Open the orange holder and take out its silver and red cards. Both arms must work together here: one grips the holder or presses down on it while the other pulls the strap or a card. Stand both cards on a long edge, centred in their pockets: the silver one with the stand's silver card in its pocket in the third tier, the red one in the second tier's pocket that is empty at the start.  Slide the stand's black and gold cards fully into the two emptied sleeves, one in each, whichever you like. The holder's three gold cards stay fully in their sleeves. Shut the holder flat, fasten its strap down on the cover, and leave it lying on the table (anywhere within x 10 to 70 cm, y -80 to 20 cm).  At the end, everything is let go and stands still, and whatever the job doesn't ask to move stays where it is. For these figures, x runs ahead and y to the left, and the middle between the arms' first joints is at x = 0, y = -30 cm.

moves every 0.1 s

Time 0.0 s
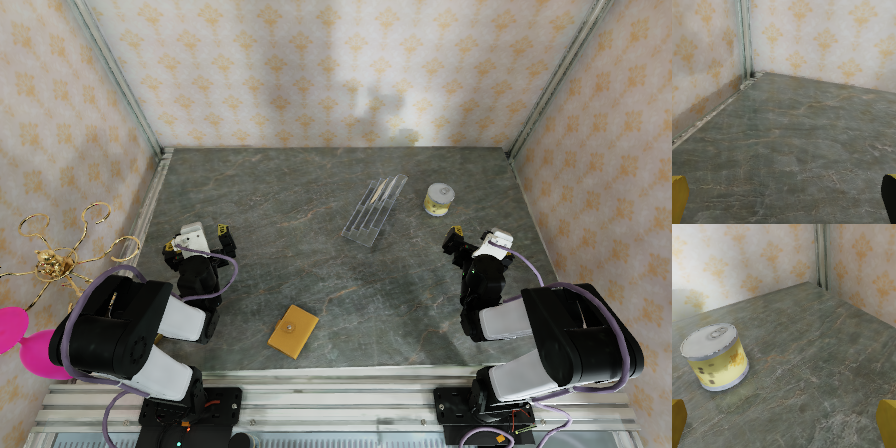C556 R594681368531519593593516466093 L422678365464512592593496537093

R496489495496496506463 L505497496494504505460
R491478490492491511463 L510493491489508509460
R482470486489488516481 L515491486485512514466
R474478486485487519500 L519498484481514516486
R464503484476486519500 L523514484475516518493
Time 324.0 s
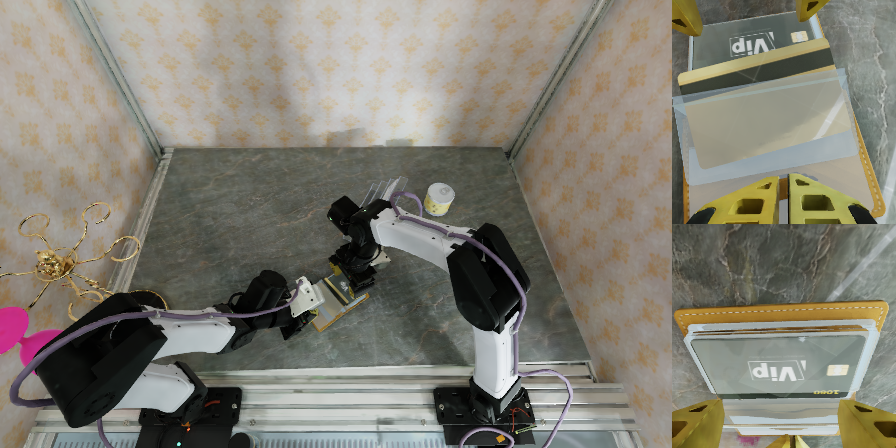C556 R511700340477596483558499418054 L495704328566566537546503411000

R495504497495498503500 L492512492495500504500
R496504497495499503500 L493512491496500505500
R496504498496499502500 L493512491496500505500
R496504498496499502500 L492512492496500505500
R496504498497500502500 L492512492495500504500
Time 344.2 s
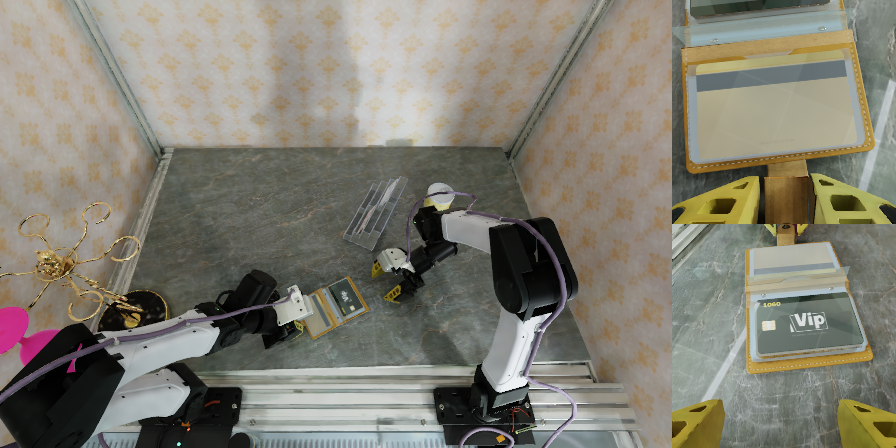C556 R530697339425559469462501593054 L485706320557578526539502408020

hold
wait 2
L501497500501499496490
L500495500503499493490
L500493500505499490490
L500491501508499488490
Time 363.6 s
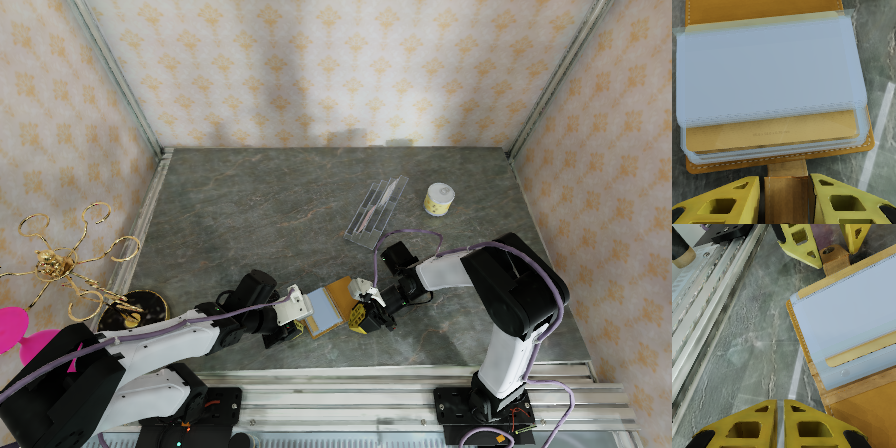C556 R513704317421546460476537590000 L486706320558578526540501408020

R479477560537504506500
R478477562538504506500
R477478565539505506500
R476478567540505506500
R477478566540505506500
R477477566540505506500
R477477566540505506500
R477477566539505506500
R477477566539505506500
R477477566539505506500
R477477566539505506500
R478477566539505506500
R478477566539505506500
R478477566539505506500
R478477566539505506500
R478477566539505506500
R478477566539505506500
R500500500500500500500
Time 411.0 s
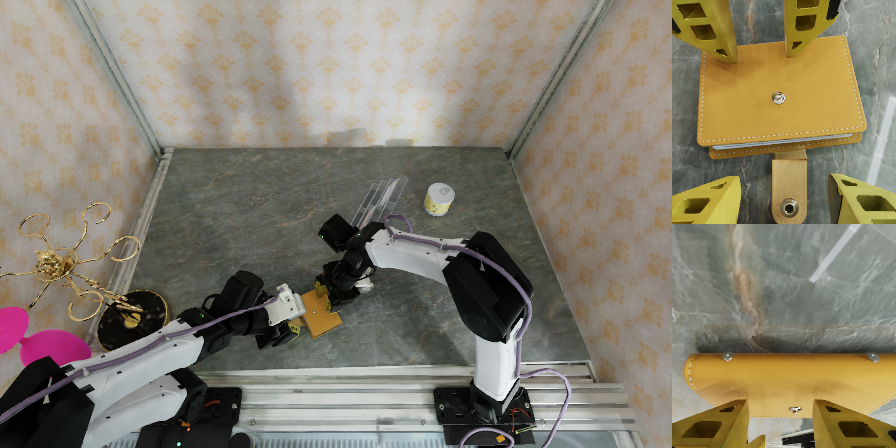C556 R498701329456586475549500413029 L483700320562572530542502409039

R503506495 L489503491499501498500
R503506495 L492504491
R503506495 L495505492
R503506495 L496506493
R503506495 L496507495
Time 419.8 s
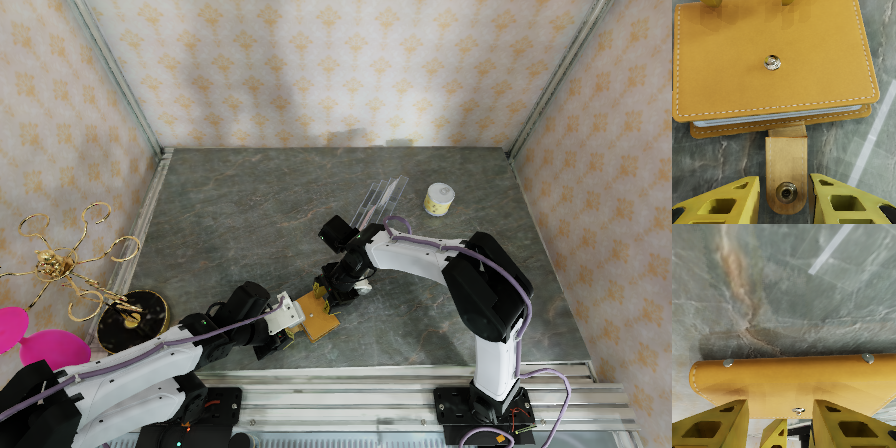C556 R497701327454584473550499413029 L480705315552581529549500413020

R507506499500501496500 L501491500502502496500
R508506500500501496500 L502490500503502495500
R508506500500501495500 L503489501503502494500
R508506500500501495500 L504490501502502495500
R509506500500501495500 L504492501501502496500
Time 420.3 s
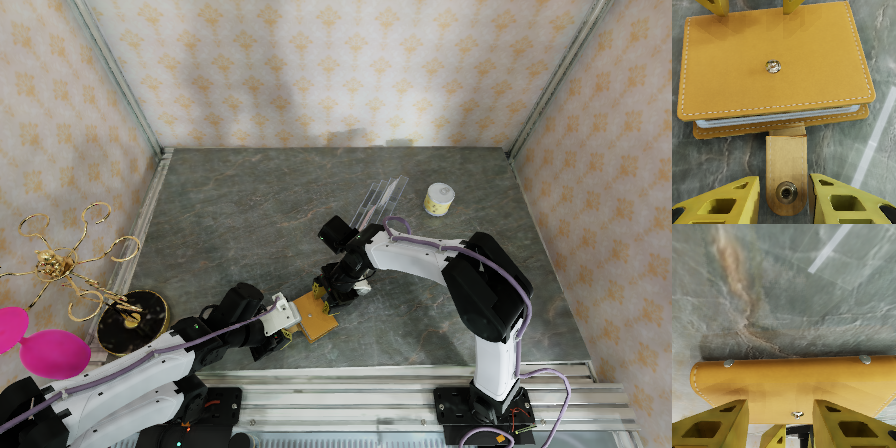C556 R496701327453584473550500413029 L479703314554578531549500413020

R509506501500501495500 L505494501501502497500
R509506501500501495500 L505494501501502497500
R509506501500501495500 L505494501501501497500
R509506501500501495500 L505494501501502498500
R509506501500501495500 L505494501501501498500
R509506501500501495500 L505494501501501498500
R509506501500501495500 L505494501501501498500
R509506501500501495500 L505494501
R509506501500501495500 L504495502
R509506501500501495500 L504495502
R509506501500501495500 L504495502
R509506501500501495500 L504495501
R509506501500501495500 L504495502
R509506501500501495500 L503495502
R509506501500501495500 L503495502
R509506501500501495500 L503495502
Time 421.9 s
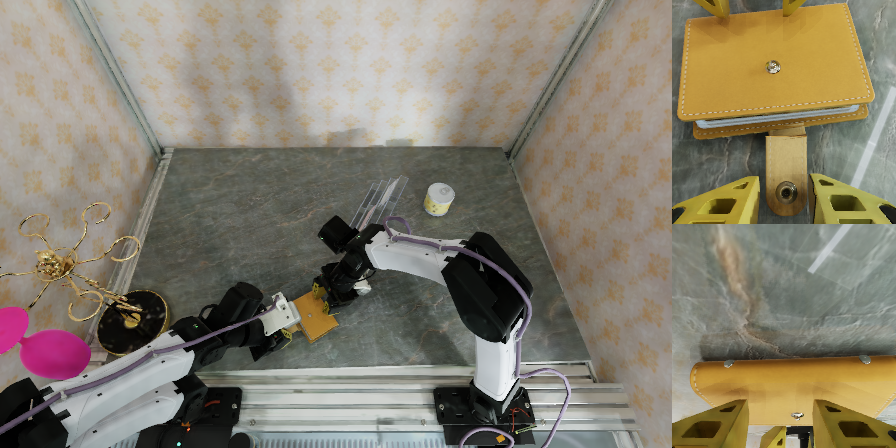C556 R496701327453584473550499413029 L479703314554578530549500413020

R509506501500501495500 L503496502
R509506500500501495500 L503496502
R508506501500501495500 L503496502
R509506501500501495500 L503496502
R509506501500501495500 L503497502
R509506501500501495500 L503497502
R509506501500501495500 L503497502
R509502501500501495500 L503497502
R508499501500501495500 L503497502
R509495501500501495500 L503498502
R509491501500501495500 L503500502
R501490492500501495515 L503501502
R494488486500501496515 L502503502
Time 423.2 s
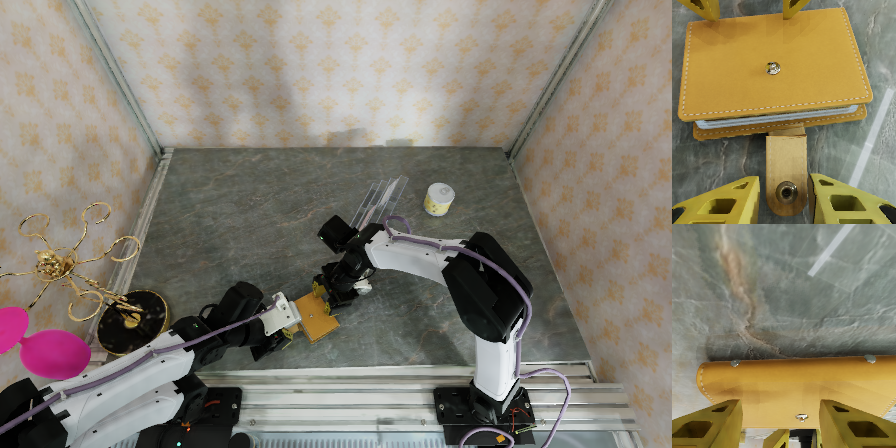C556 R496701328455585474549500413039 L480702314556578529548499412020

R492488483500501497508 L500504503
R491493479 L500506504
R489497476496499500500 L500507504
R489497477495498501500 L500507504
R490500478495498502500 L500505504503499499509
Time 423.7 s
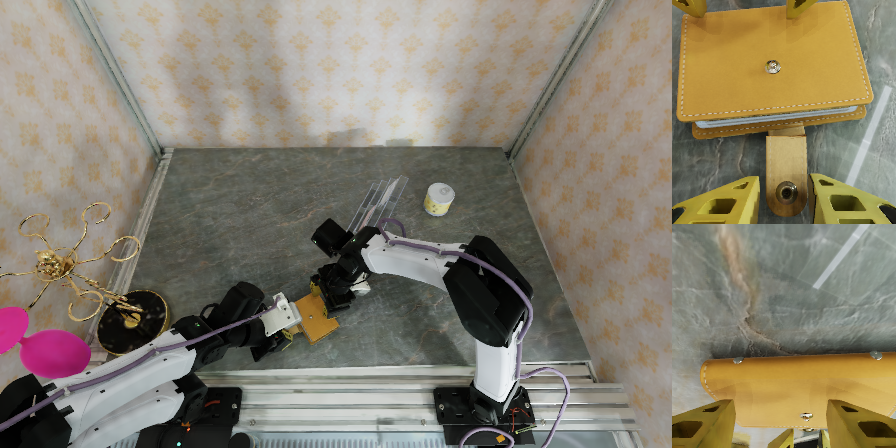C556 R496701327458589479547501412043 L480703313555579528548498412020

R491504479495498502500 L500503505504499499500
R491503479494498503500 L501503505504499499500
R492506479494497502500 L501503505504500499500
R492509478494497502500 L500503505504499499500
R492510479494497502500 L501502505504499499500
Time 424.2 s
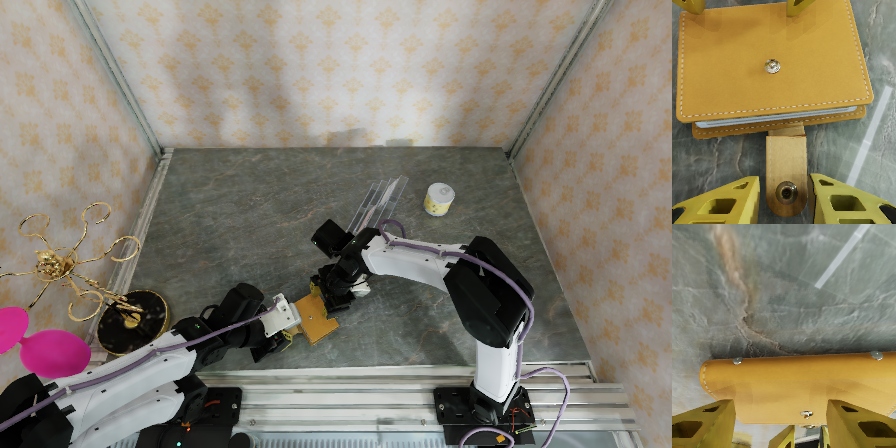C556 R495701327458588480546502411043 L480704313555578529548498412020

R492512479494497502500 L501500505503500499500
R493515479494496502500 L501499506
R493515479494496501500 L501498505
R492514479495496502500 L502497505
R493513480495496501500 L502497504
R492513480494496501500 L502497504
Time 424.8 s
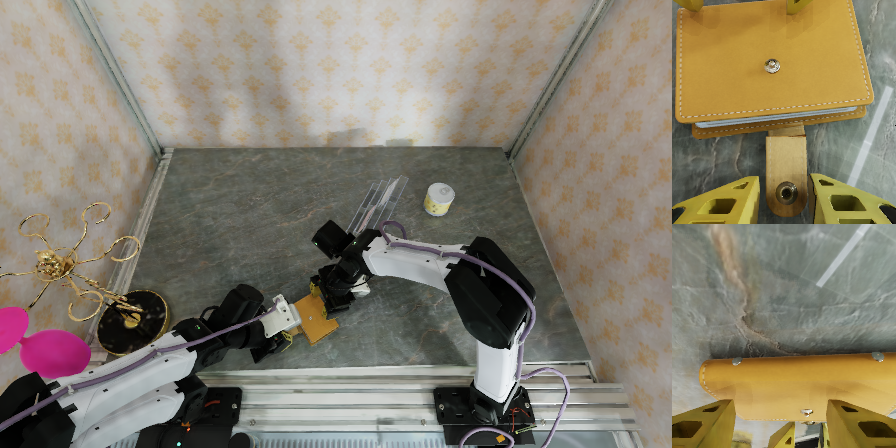C556 R495701327457588480546502411043 L480705313556578529548498412020

R492513480494496501500 L502498504
R493514479494496501500 L502497505
R494515478494496501500 L502497505
R493514479494496501500 L502497505
R492513480494496501500 L502497504
R495513482494496501500 L502497504
R497513484494496501500 L502497505
R499514485494496501500 L502497505
R500513487494496501500 L502497505
R502513490494496501500 L502497504
R504513492495496500500 L502497504
R504514491495496499500 L502497504
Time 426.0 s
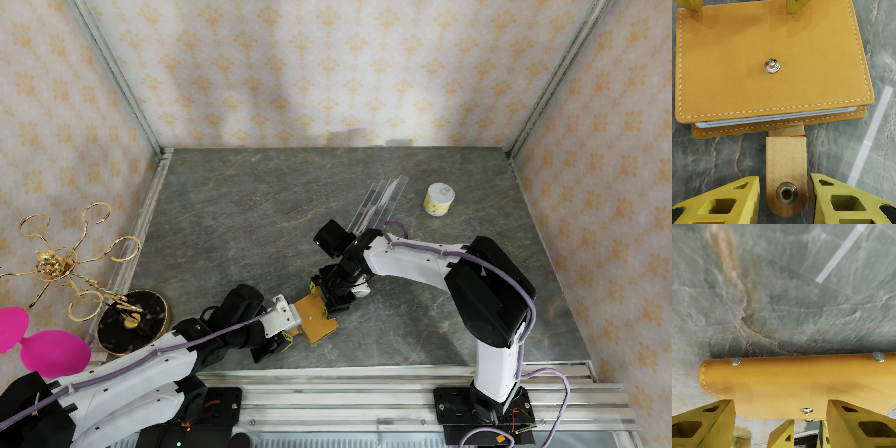C556 R495701327455587479546502411043 L480705313556578529548498412020

R504514490495497499500 L502497505
R504514491496497498500 L502497505
R504514491496497498500 L501497505
R504514491496497498500 L502497504
R504514491496497498500 L502497504
R504514491496497498500 L502497504
R504514491496497498500 L501497505
R504514491496497498500 L502495503503499498500
R504514491496497498500 L502493502504498498500
R504514491496497498500 L503490502504498497500
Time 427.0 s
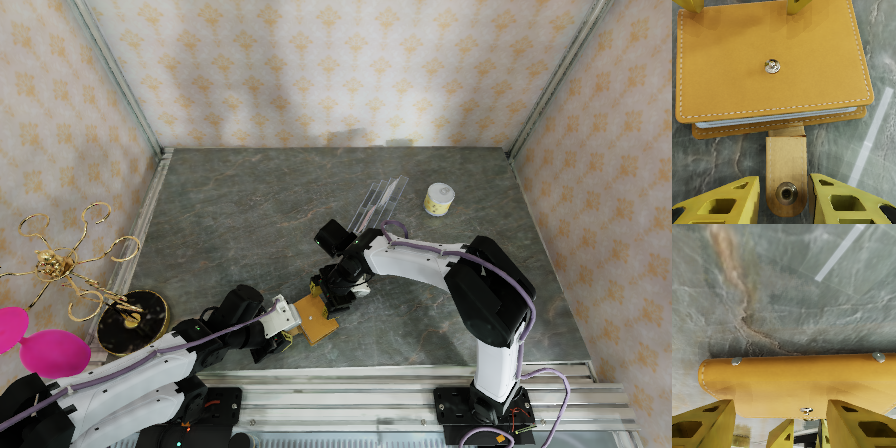C556 R495701327455586478547502412043 L480704313556577530548499412020

R504514491496497498500 L503488503504498496500
R504514491496498498500 L504487504504498496500
R504515491496498498500 L505486505504499496500
R504514491496497498500 L504488505503499497500
R505514491496498497500 L503491504502499498500
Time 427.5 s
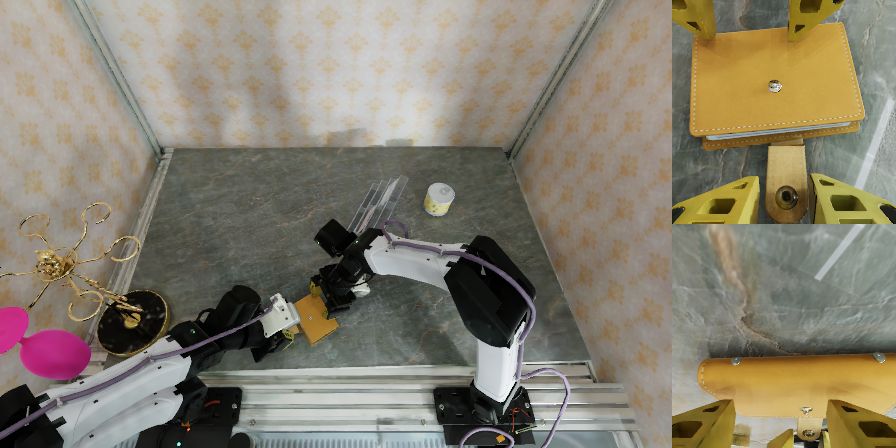C556 R495701327454586478547502412043 L481702314559574532548500413020

R505514491496498497500 L504490505502498498500
R505514491496498497500 L504490505
R505514491496498497500 L506489506502498498500
R504514491496498497500 L507487507502498497500
R504514491496498497500 L508487507502498497500
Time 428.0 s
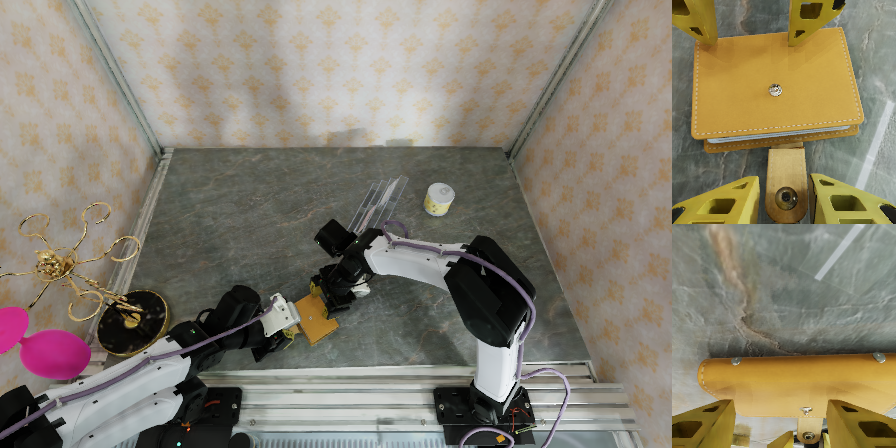C556 R495701327454586478547502412043 L481701314560573533549499413020

R505514491496498497500 L507487507502499497500
R505514491496498497500 L507488507502499498500
R504514491496498497500 L507488507502499498500
R504514491496498497500 L506488507502499498500
R505514491496498497500 L506489506502499498500
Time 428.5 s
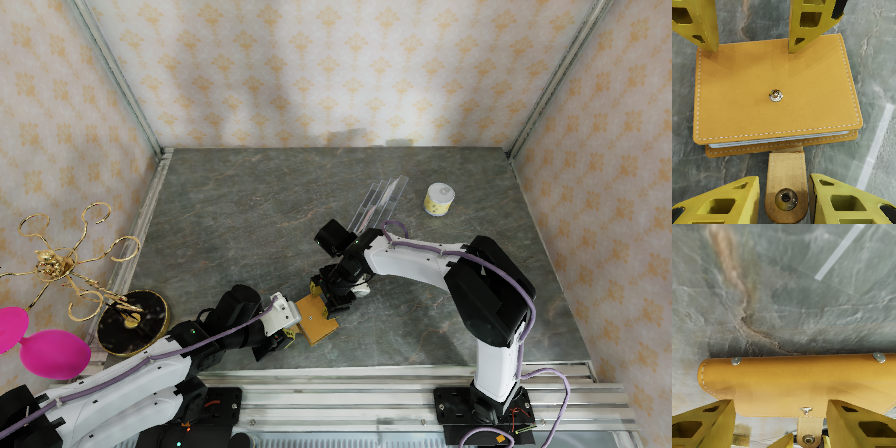C556 R495701327454586478547502412043 L482700315560572533549499413020

R505514491496498497500 L505490506
R505514491496498497500 L505490506
R504514491496498497500 L504491505
R505514491496498497500 L504492505
R505514491496498497500 L503492505
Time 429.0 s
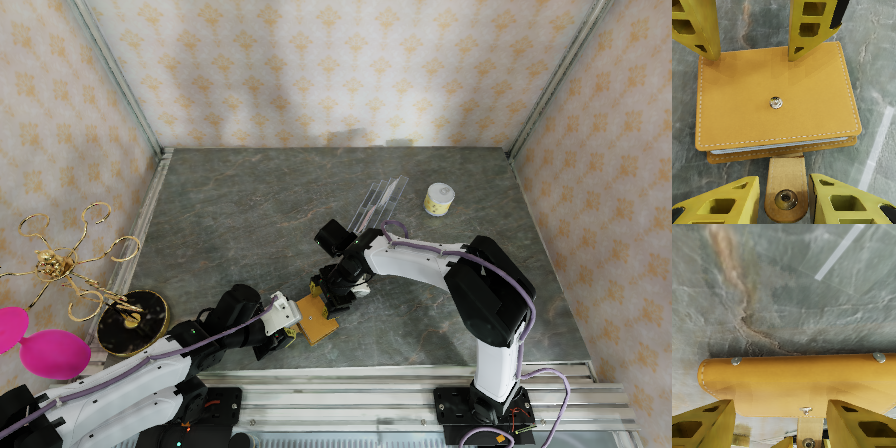C556 R495701327454586478547502412043 L482700315561571534548500412020

R505514491496498497500 L503493504
R505514491496498497500 L502494504
R504514491496498497500 L500496503
R504514491496498497500 L498498503
R504514491496497497500 L497500502
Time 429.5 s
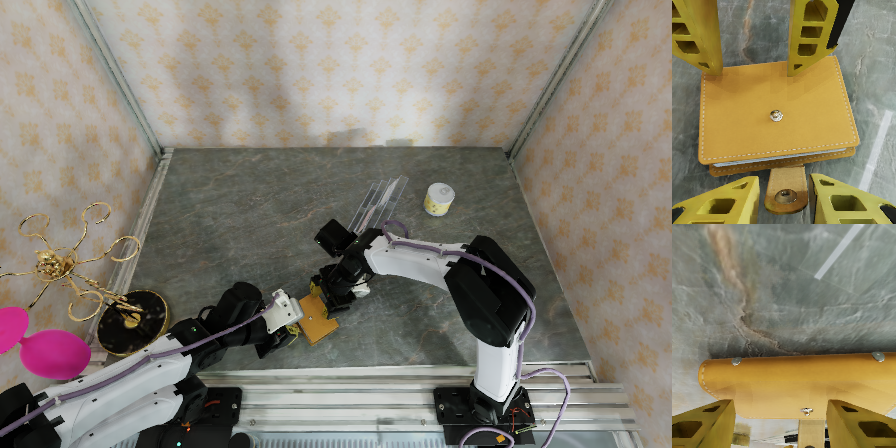C556 R495701326454586477547502412043 L484698316562570534548499412020

R504514491496497497500 L497501502
R504514490496497497500 L497501501
R504514491496498497500 L497502501
R504514491496498497500 L497502501
R504514491496497497500 L497502500
R504514491496497497500 L500501502500497502500
R504514491496497497500 L502500503500496503500
R505514491496498497500 L502500504500495503500
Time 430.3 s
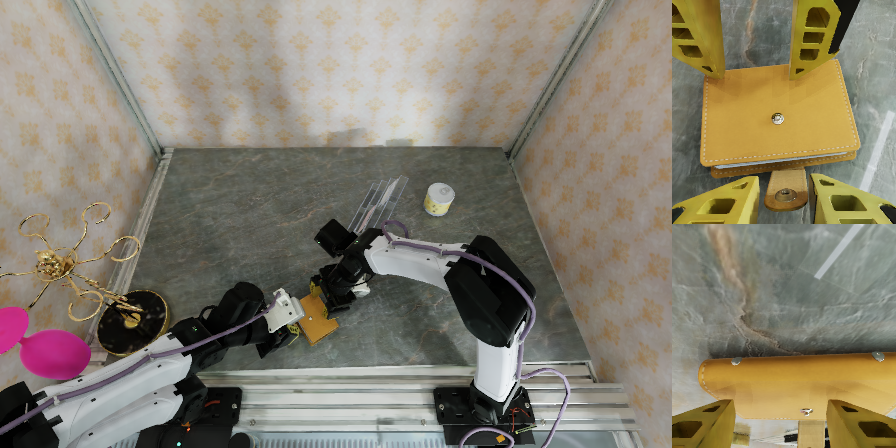C556 R495701326454586477547502412043 L484697316561571535550500413020

R505514491496498497500 L504500505500495501500
R504514491496498497500 L505499506501495500500
R505514491496498497500 L505499506501496499500
R505514491497498497500 L507498508502496498500
R505514491497498497500 L509497509503496497500
